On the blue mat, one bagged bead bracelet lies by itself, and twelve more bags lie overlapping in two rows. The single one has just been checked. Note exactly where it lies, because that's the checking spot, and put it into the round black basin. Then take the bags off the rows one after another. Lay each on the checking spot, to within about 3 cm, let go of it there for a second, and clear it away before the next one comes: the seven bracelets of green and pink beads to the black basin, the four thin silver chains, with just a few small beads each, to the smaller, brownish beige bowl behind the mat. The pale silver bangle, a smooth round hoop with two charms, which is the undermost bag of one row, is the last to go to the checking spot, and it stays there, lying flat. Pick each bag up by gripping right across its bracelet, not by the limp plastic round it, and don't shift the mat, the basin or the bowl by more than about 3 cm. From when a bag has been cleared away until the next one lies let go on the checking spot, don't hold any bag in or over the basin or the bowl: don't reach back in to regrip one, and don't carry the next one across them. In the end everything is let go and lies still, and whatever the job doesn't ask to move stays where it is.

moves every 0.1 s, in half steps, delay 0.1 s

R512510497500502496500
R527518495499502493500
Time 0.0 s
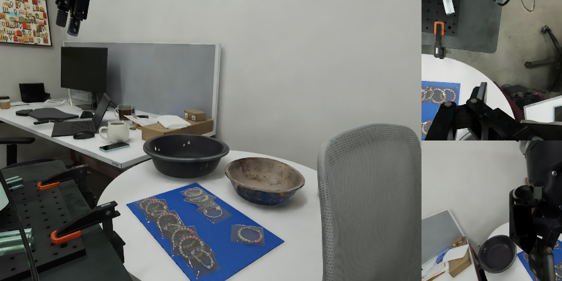C518 R407496418466594504434473570088e371413311

R556540489498504486500
R584560486498506481500
R613582480499506479500
R633596476499504478500
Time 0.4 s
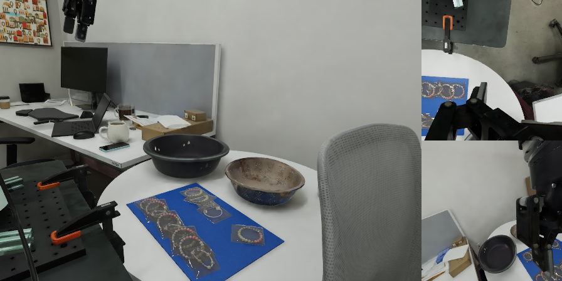C518 R414501416472596504434478572088e371412313

R642604474498504477500
R646606471498504477500
R645606473496504476500
R645604473496504476500
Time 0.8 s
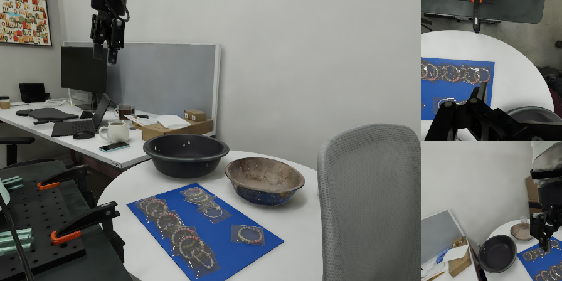C518 R434515413483599504435486575088e374409321

R644604474496504476500
R644604474498504477500
R635600475498504477500
R627594478497504479500
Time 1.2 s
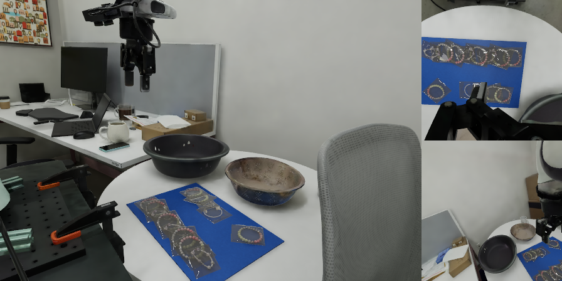C518 R457531408498600502437497578088e385405335

R608582482496502480500
R593568486498504481500
R573550494498506481500
R557534500499506484500
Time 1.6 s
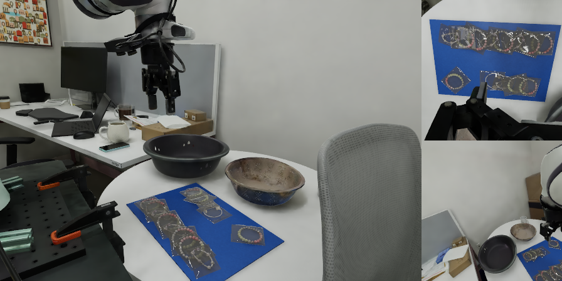C518 R470542404506600500438504578088e396404343

R537518506499504488500
R523506508502504492500
R514500509503502495500
R511496505
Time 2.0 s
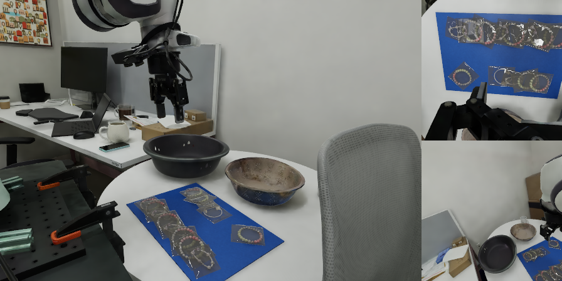C518 R474546404511599499439507579088e401404347

R511496505
R509496504
R508498502
R506498501
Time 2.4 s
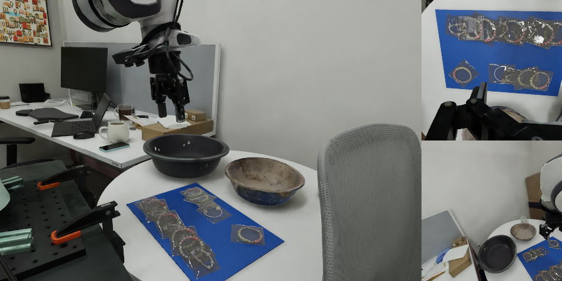C518 R475545405512599500439507579088e401404347

hold
hold
hold
hold
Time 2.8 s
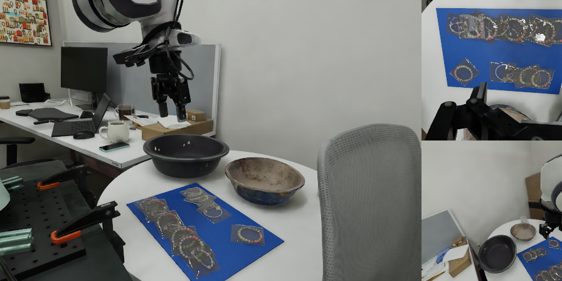C518 R475545405513599500440507579088e402404347

R510514498499508502500
R522528495501516503500
R549560490500526504500
R570588486501532507500
R594618482503538508500
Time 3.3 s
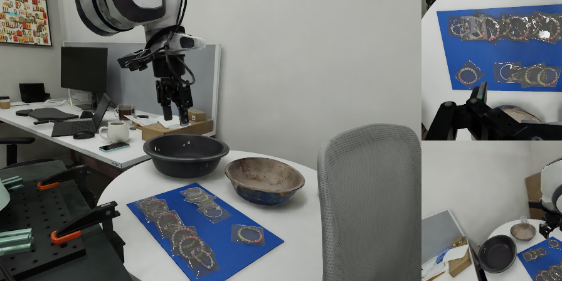C518 R480549403513599499448507585088e410406350

R610640481504542511500
R622656479503544512500
R626662479501546512500
R630664481502546510500
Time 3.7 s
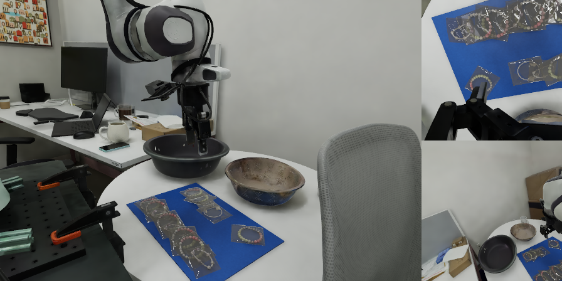C518 R493565400508600500465503594088e429413356

R630662481500548509500
R628658480503546508500
R628654480503546508500
R616638483503542508500
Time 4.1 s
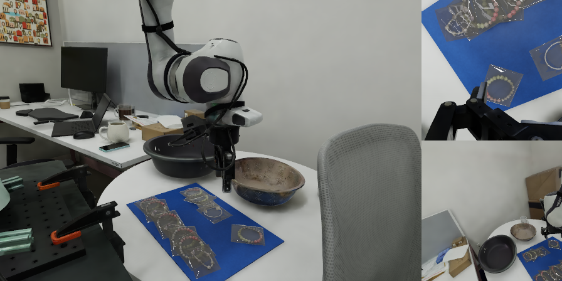C518 R513589395503600500491501600088e452432362

R604624484501540507500
R579596491499532506500
R558572494499524506500
R533542495497516505500
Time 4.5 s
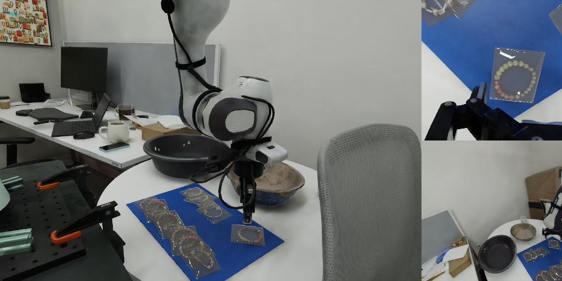C518 R526605393502600502508498600088e464447363

R515520496497510507500
R504506495497506507500
R498498495495504506500
R494498493495502506500
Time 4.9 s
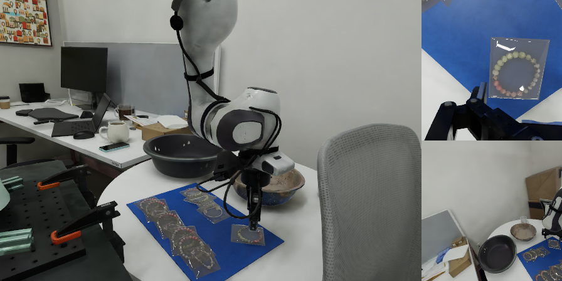C518 R529608394502600502511498599088e466452363

R490498493495502506500
R492498494
R495498496
R497496497
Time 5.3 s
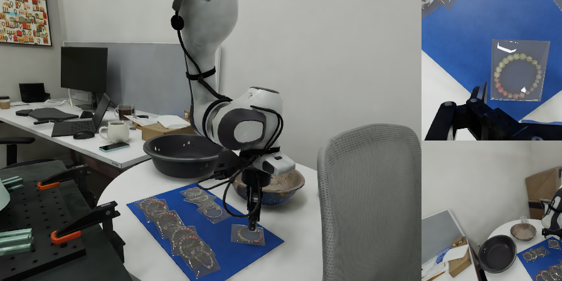C518 R528608393500600501513499599088e466452364

R499496497
R499496497
R500496496
R499496497
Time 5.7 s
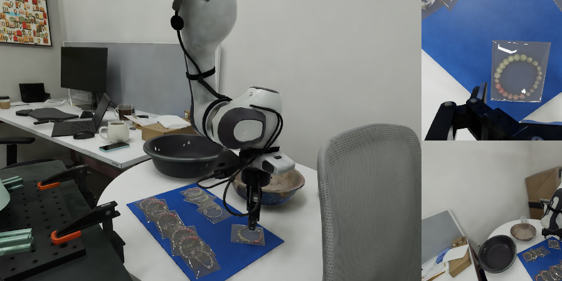C518 R528608393500600499512501599088e466452365

R499496497
R498496499
R498496499
R498508499
R496522498
R496540498
R496560498
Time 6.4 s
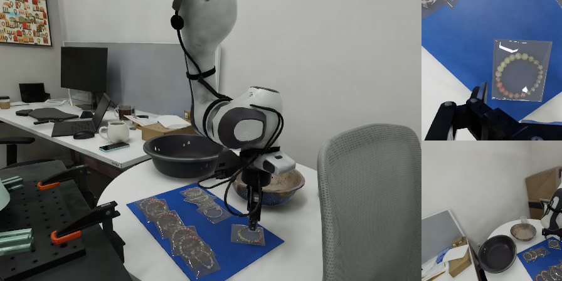C518 R528608393499600499512501599088e466453365

R499564497
R506562501
R513548506
R516534508505500494500
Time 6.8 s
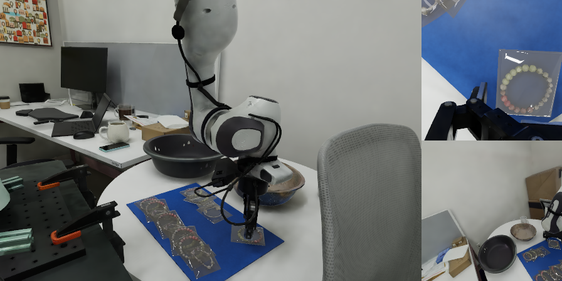C518 R526614391497600498512502599088e467456365

R515524509505500494500
R514520509505500494500
R514518509503500493500
R514518509503500495500
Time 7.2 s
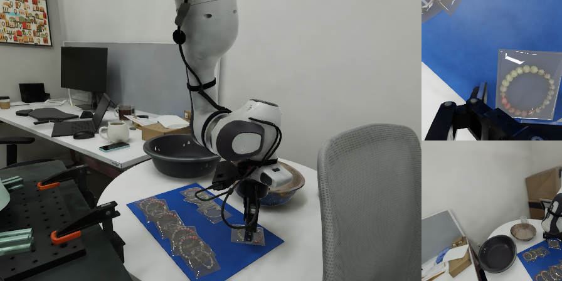C518 R527615392498600499512502599088e468458366

R510518507
R507514503
R504510502
hold
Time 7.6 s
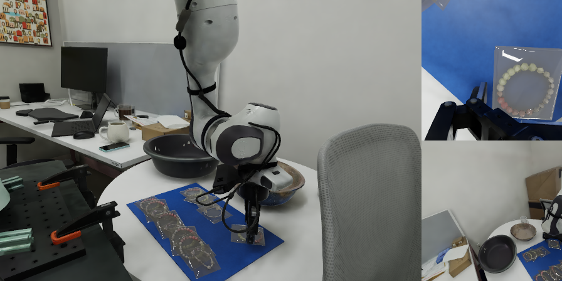C518 R528618392499600500512500599088e468460366

hold
R500496500
R500494500
R498496499
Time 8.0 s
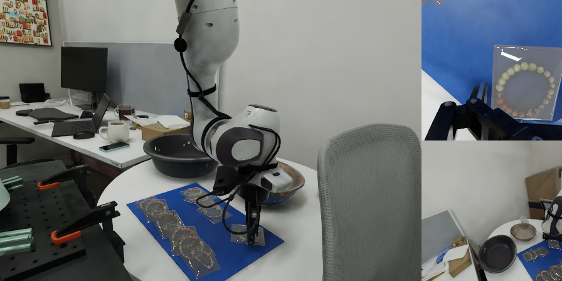C518 R528618393500600500512500599088e469460366

R496496498
R496496498
R496496498
R496496498
R496496498
R496496498500500500460
R496496498500500500460
R496496498500500500460
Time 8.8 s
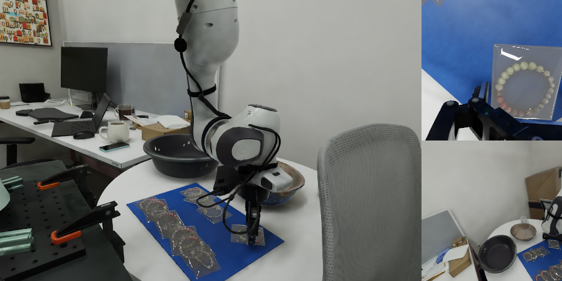C518 R528618393500600500511500599079e469460366

R496496498500500500460
R496480498500500500460
R496466498500500500460
R491430514500500500460
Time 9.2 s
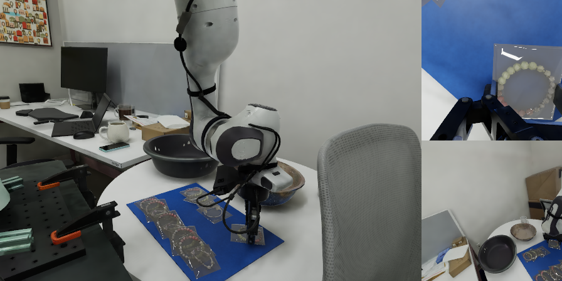C518 R528617393500600500511500599065e468459366

R487398529
R471372557502500501490
R458356582501498503490
R443356604504496502490
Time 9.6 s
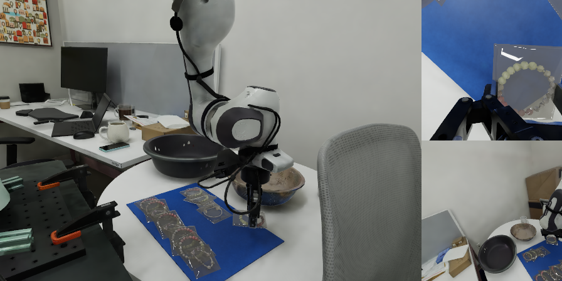C518 R529605398502600501510499600065e464451367

R434362617504494500490
R426384627507494499490
R421406631507492499490
R421436637508492497490
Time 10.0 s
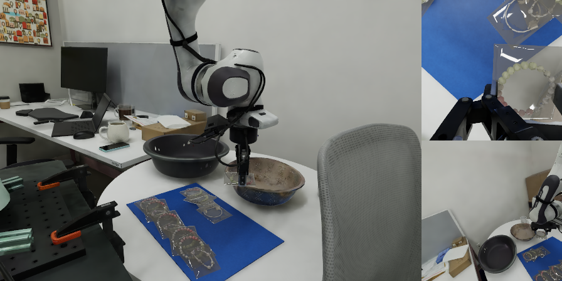C518 R520584419505600505504495600065e452437372

R420458644508490497490
R422478649509490495490
R425490652510488493490
R433496659512488492490
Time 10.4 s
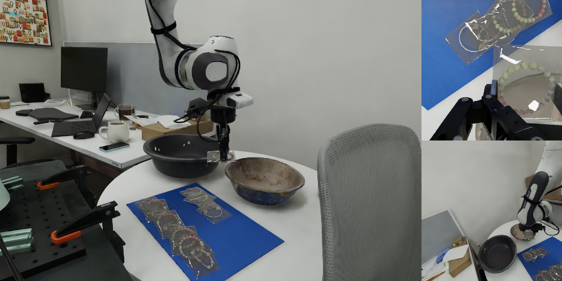C518 R506579441507599508497492600065e444433379

R439500664513488491490
R447506667514488489490
R449512671514488489490
R454526670512490488490
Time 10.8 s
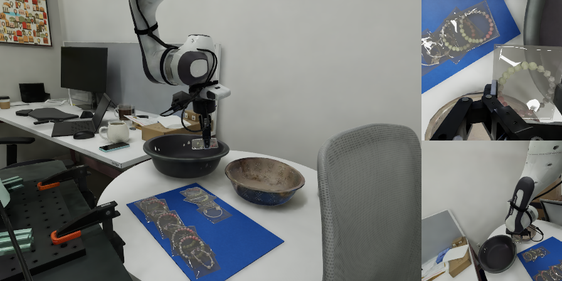C518 R494576464510598515488486598065e438435388

R458536672512490488490
R472568665510490489490
R485596661510490489490
R508630638510492489490
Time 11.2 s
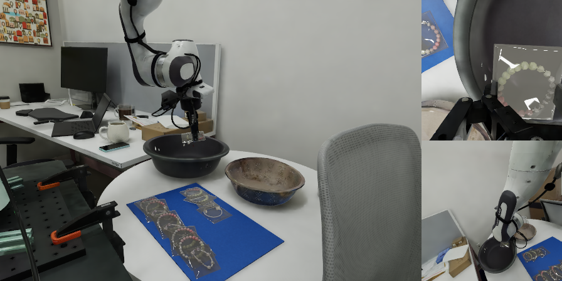C518 R483580487512597520482482597065e433445399

R526654620510492489490
R537656596508496493490
R542648581505498494490
R540620570505500494490
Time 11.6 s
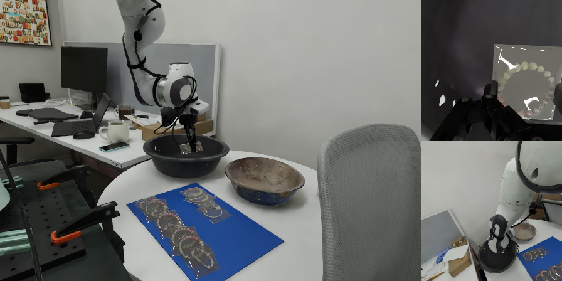C518 R483599499513597522478481596065e434463408

R536596561504500495490
R528570548
R523552537
R518536524
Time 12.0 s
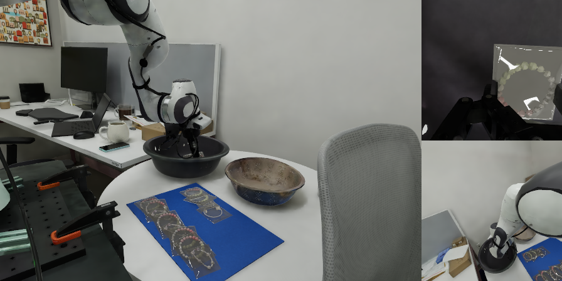C518 R486609505515596524477479595065e435476411

R515526516
R513518510
R510516507
R509516504498502499523
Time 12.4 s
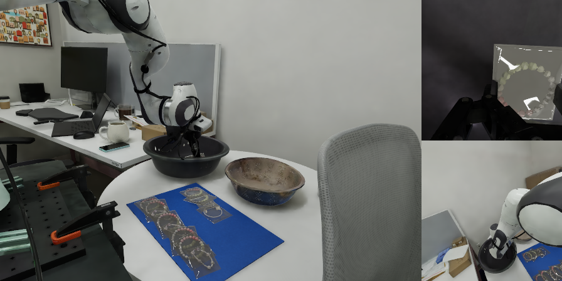C518 R487611507515596525477479595065e435480411

R508518502498502499523
R506518501498502499523
R506514501500502500516
R504506500500500500506
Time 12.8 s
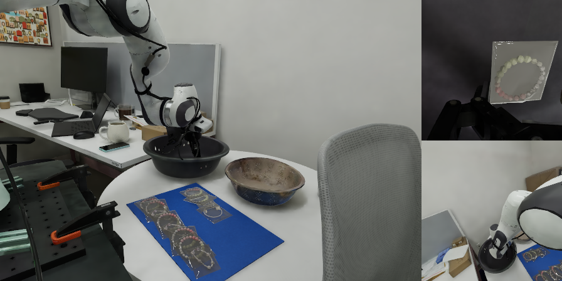C518 R488613507515596524478479595088e435482411

hold
hold
R501496498
R502498496
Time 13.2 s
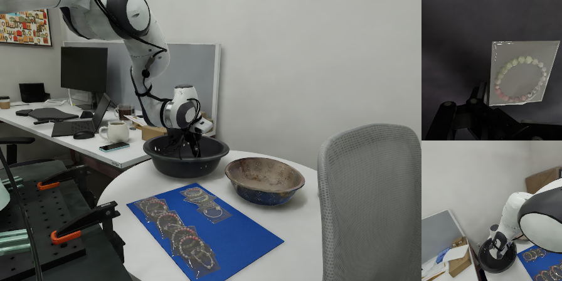C518 R488613508516596525477479595088e435484411

R500498496
R500498496
hold
R496498498
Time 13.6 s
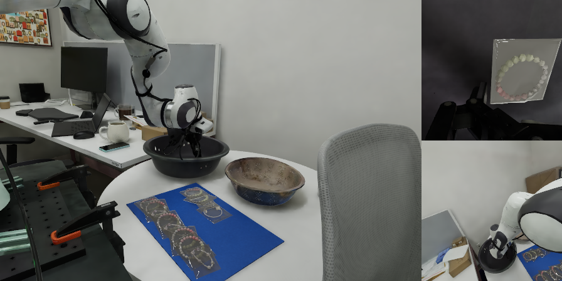C518 R488613508516596524477480595088e435484411

R495498497
R494498499
R492482494
R490468489
R488434470
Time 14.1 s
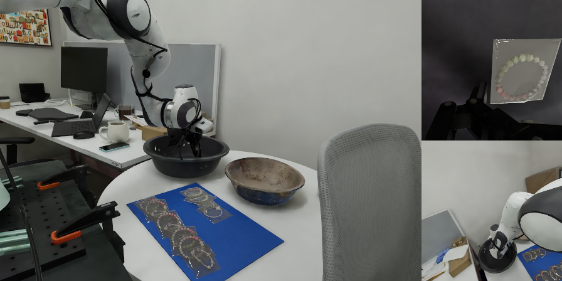C518 R488613508516596524477479595088e435482411

R483406452
R480374425499506502500
R475352402499512502500
R476348376497522505500
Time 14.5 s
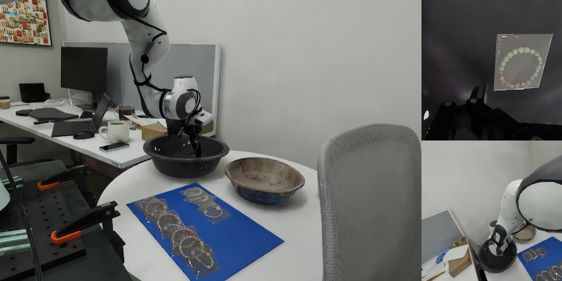C518 R487603504515596524479480596088e435470409

R476348357497528505500
R482370335498536508500
R489390320498542510500
R497422311499546511500
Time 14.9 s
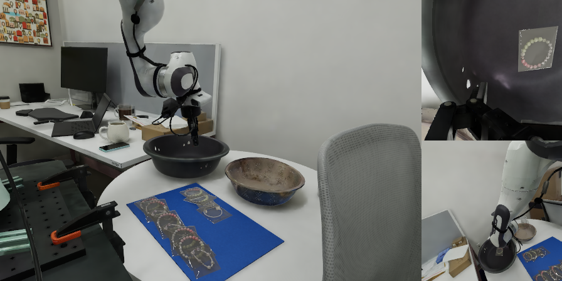C518 R486582484515597518494483598088e432445400

R507444309499550511500
R515464311501552512500
R520476315502554510500
R523482321502556510500
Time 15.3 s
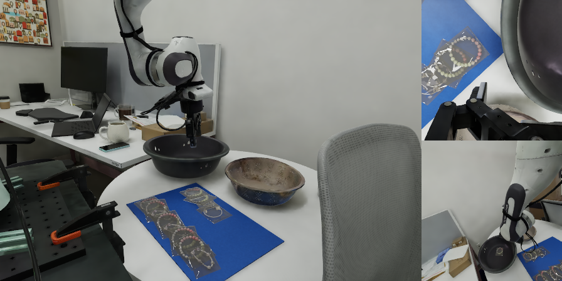C518 R488578459512599511516487598088e430433391

R524486326502556510500
R523496332501556507500
R523506336501556507500
R523522341501556507500
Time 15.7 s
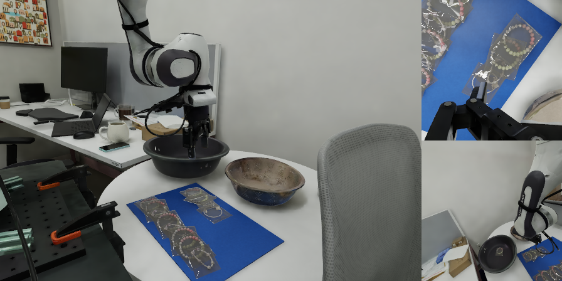C518 R492579429507600504545493589088e433427382

R523536345502554505500
R523550350502552505500
R524560354501550503500
R525572357501544503500
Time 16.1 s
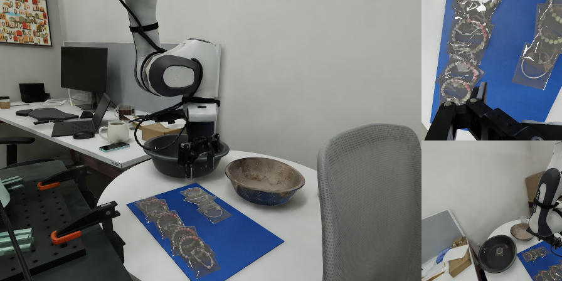C518 R493585407502600501565498576088e438426377

R525580360499540502500
R526584362500532500500
R530584364501526498500
R530576379502516496500
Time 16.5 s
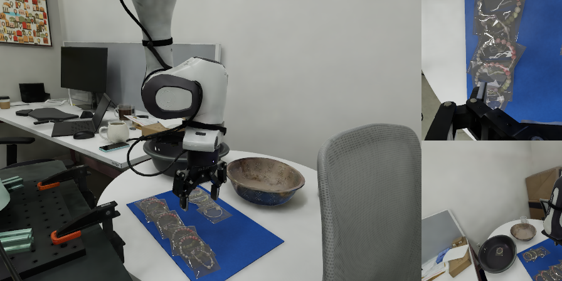C518 R494597382498600499580503560088e449432370

R527566394503508495500
R527550422503504493500
R529538447502502492500
R528524473502500492500
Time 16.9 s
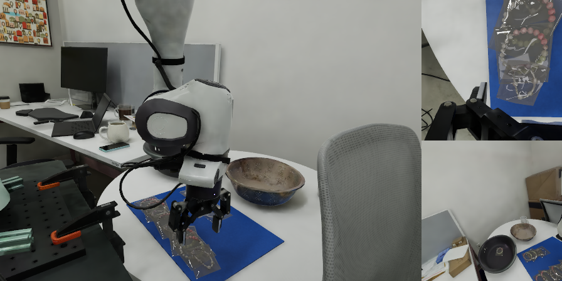C518 R495604368496600500583503556088e457437363

R528514491502498492500
R526508501502498492500
R524506500502498492500
R523506498500498491500
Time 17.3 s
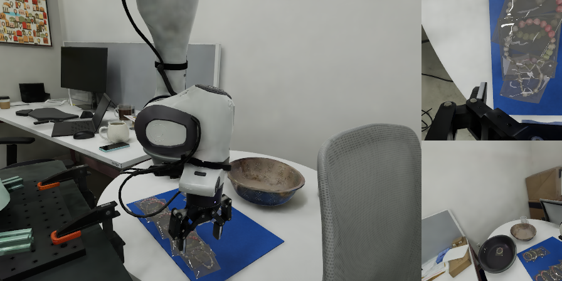C518 R495606366496600500583503556088e460439361

R525506494500500491500
R520506494501500494500
R513506495
R508504497
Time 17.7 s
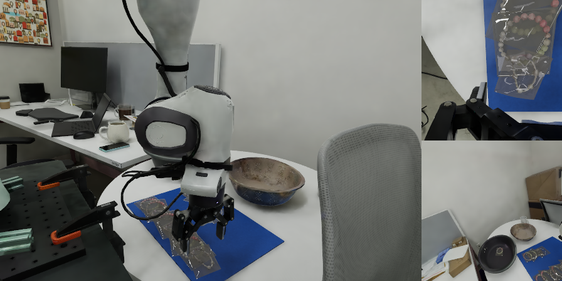C518 R498607366499600500582500557088e460440361

hold
hold
hold
hold
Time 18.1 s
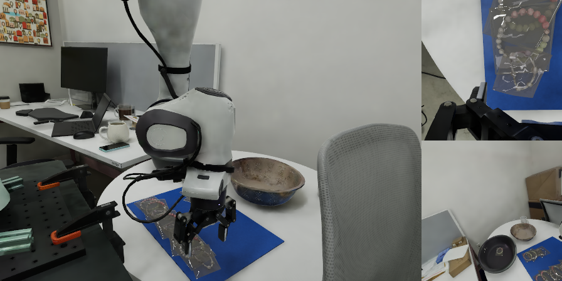C518 R499607366500600501582500557088e461441360

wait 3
R498510499
R497522501
R496540500
R496558500
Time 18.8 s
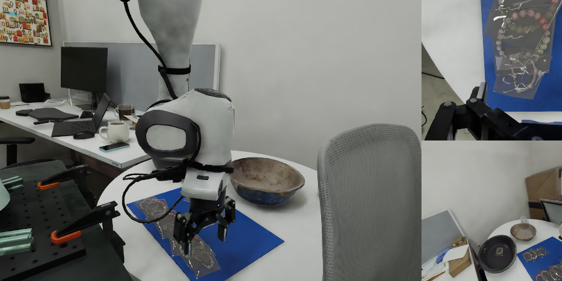C518 R498608366500600501582500557088e461442360

R498558499
R501554498
R504538500
R506522501
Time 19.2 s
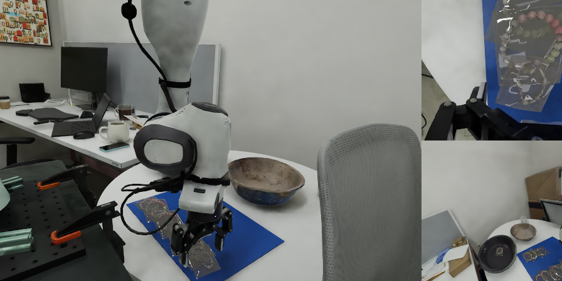C518 R497616365500600500582500557088e465448361

R505510503
R505504503
R504502502500500500460
R502504501500500500460
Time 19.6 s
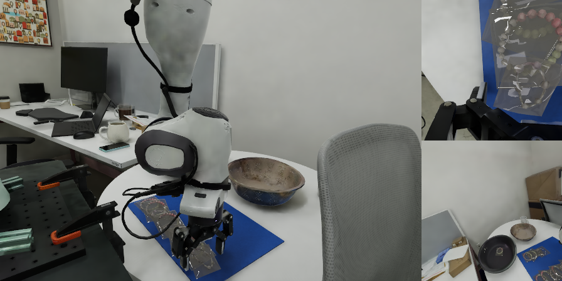C518 R498617366500600500582500557085e466450361

R498504499500500500460
R498504499500500500460
R498502499500500500460
R500502500500500500460
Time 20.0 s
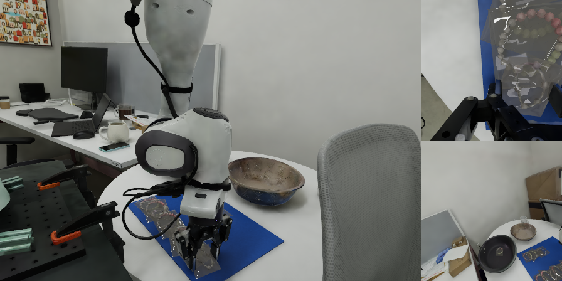C518 R498617366500600500582500557057e466450361

R504486502500500500460
R508472506500500500460
R521440516
R531408528
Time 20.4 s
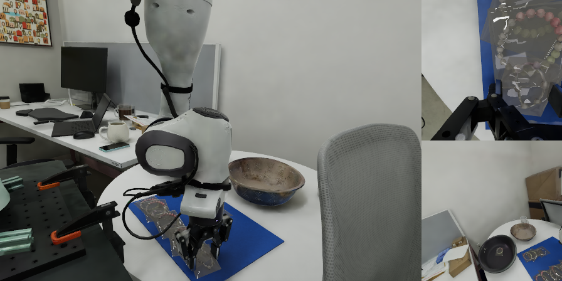C518 R499616366501600501583499556056e465448361

R552392550
R565388568
R584420590
R596458602497502505490
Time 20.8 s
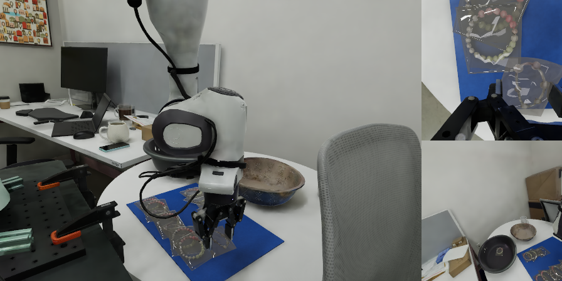C518 R510604375502600502581497558056e460443365

R594502597496504505490
R591536584496504505490
R571564557493504506490
R556580537493504506490
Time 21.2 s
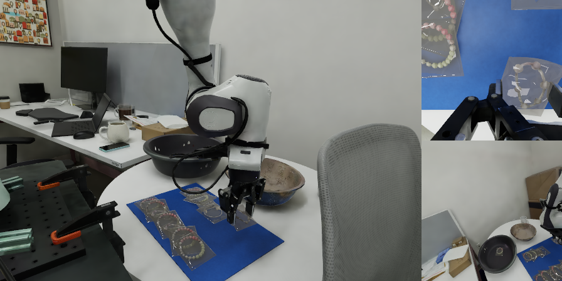C518 R521603388502600503581497559056e458445372

R534576516494504504490
R522564506494504504490
R513542501494504504490
R510526502495506502490
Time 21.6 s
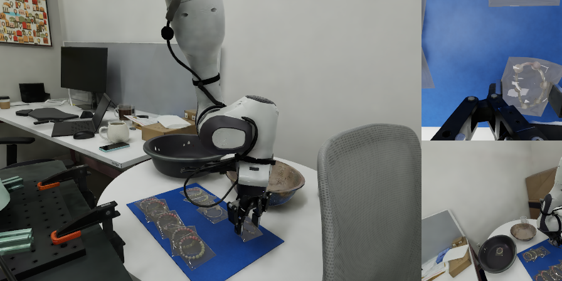C518 R526614392501600502581498559056e463456375

R508510502495506502490
R506500501497506503490
R503494499497504503490
R503494499497504503490
